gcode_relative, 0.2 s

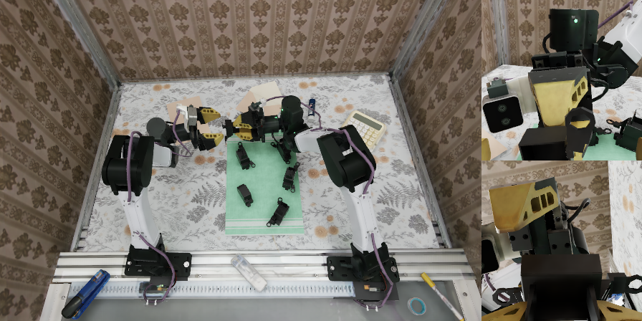R 405 68 146, -11 99 -1, -17 -3 -98, 31. L 392 126 177, 17 -98 7, -98 -17 4, 77. Camera -146 -2 943, 47 6 -88, 3 -100 -5

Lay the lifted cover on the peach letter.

T1 G91 G1 X-0.5 Y-0.2 Z1.0 A0.0 B0.0 C0.0 S0.0
T2 G91 G1 X0.4 Y-9.1 Z-0.4 A0.0 B-0.7 C-0.3 S77.6
